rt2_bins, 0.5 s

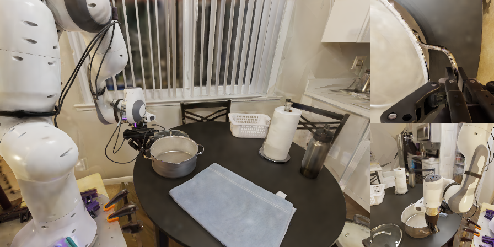R 348 275 87, 5 -3 -100, -90 43 -5, 9. Camera 91 -482 628, 51 75 -43, 83 -56 1

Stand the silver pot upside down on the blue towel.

0 146 151 129 125 120 81 255
